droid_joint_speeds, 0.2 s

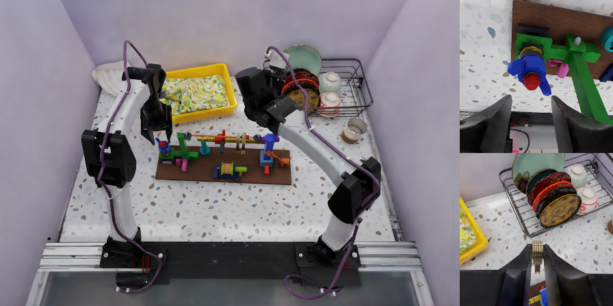R joints 39 101 99 -33 58 29, 432 -131 299, 86 -39 -32, -40 -91 4, 12. L joints -9 119 113 -85 0 -17, 354 235 141, -2 -1 -100, 13 -99 1, 47. Camera -159 8 966, 49 -1 -87, 0 -100 1

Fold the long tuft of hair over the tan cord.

[0.21, -0.01, -0.11, 0.26, -0.05, -0.14, 1.00, 0.00, 0.00, 0.00, 0.00, 0.00, 0.00, 0.45]
